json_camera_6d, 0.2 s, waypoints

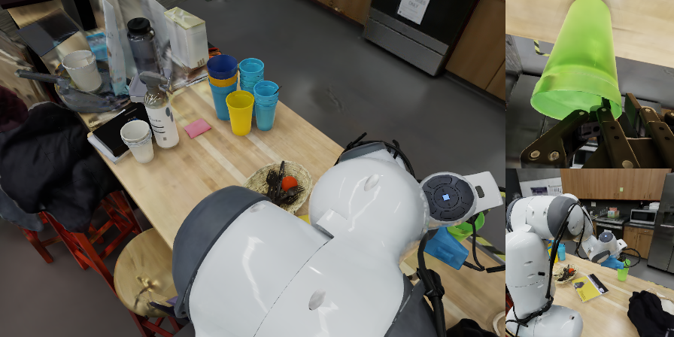R 432 83 807, 46 12 88, -77 -45 46, 24. Camera 821, 0 -63 -78
{"arm": {"position": [0.432, 0.083, 0.807], "rotation": [-0.450, 0.887, 0.107, -0.768, -0.446, 0.460], "gripper": 0.024}}

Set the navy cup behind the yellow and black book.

{"arm": {"position": [0.428, 0.071, 0.788], "rotation": [-0.450, 0.886, 0.112, -0.770, -0.449, 0.453], "gripper": 0.023}}
